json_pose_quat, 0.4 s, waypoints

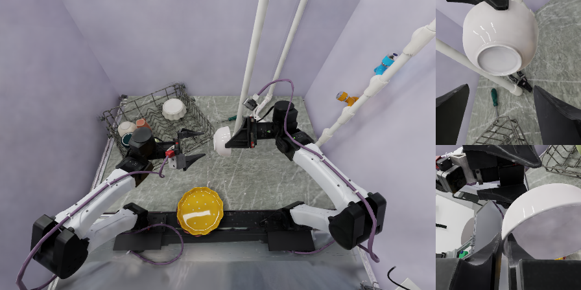R 207 -46 320, 0 99 -11, 66 -8 -75, 6. L 224 50 284, 12 -99 -4, -72 -6 -69, 75. Camera -123 6 855, 52 -2 -86, -1 -100 2
{"right": {"position": [0.207, -0.046, 0.320], "rotation": [0.625, -0.697, -0.261, -0.237], "gripper": 0.006}, "left": {"position": [0.224, 0.050, 0.284], "rotation": [0.233, 0.324, -0.643, 0.654], "gripper": 0.075}}

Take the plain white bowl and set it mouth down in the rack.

{"right": {"position": [0.206, -0.046, 0.320], "rotation": [0.625, -0.697, -0.260, -0.236], "gripper": 0.000}, "left": {"position": [0.228, 0.018, 0.289], "rotation": [0.244, 0.304, -0.644, 0.658]}}
